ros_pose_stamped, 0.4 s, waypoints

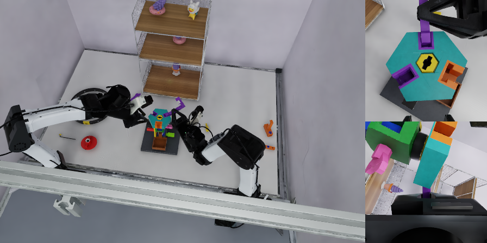R 297 -50 182, 83 56 1, -21 29 94, 12. L 230 67 211, 34 -60 -72, -87 -49 0, 27. Camera -390 -180 1202, 53 7 -84, 15 -99 1
right_pose: {position: {x: 0.2971, y: -0.0498, z: 0.1819}, orientation: {x: 0.213, y: 0.671, z: 0.557, w: 0.441}}
right_gripper: {position: 0.0120}
left_pose: {position: {x: 0.2299, y: 0.0671, z: 0.2107}, orientation: {x: 0.801, y: -0.468, z: 0.322, w: 0.188}}
left_gripper: {position: 0.0269}

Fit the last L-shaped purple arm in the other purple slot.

right_pose: {position: {x: 0.2874, y: -0.0366, z: 0.1727}, orientation: {x: 0.209, y: 0.684, z: 0.563, w: 0.414}}
right_gripper: {position: 0.0000}
left_pose: {position: {x: 0.2300, y: 0.0670, z: 0.2106}, orientation: {x: 0.801, y: -0.468, z: 0.322, w: 0.188}}
left_gripper: {position: 0.0279}
